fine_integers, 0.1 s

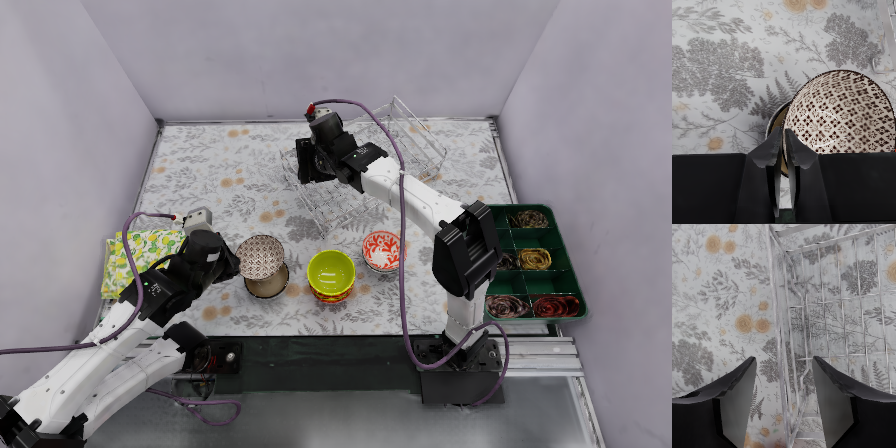R 406 40 190, 60 47 -64, 40 -88 -27, 49. L 197 212 138, 73 -8 -68, 17 -94 30, 4. Camera -127 -29 888, 48 1 -88, -1 -100 -1
40551,3961,18999,-24937,-3785,-10231,4867,19718,21223,13765,26692,4109,11487,359

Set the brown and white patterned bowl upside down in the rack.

40284,3523,21440,-22673,-1045,-10121,6150,22056,18715,17008,24498,4614,10711,0
